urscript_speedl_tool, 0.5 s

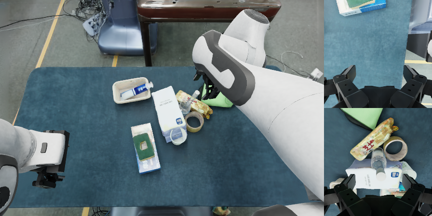R 147 642 362, -26 96 -8, 29 0 -96, 85. L -300 559 70, 2 100 0, 6 0 -100, 85. Camera 874, -1 92 40, 100 1 0

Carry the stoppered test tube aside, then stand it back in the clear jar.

speedl(in_tool([-0.006, 0.005, 0.069, 0.03, 0.01, 0.12]), a=5) # right
rq_move(48) # right
speedl(in_tool([0.000, 0.000, 0.000, 0.00, 0.00, 0.00]), a=5) # left
rq_move(0) # left
